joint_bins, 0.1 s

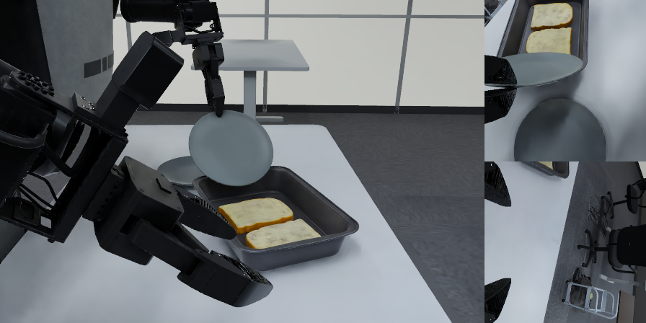R joints 5 -6 -47 -130 32 48 94, 368 -437 219, 74 32 -59, 38 -92 -3, 92. L joints 44 64 34 -134 -28 -37 -65, 274 257 185, 20 -35 -92, -37 84 -40, 3. Camera 367 -825 478, -3 93 -36, 100 3 0

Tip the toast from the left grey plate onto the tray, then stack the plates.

128 128 128 128 128 128 128 255 130 125 134 129 132 123 125 0
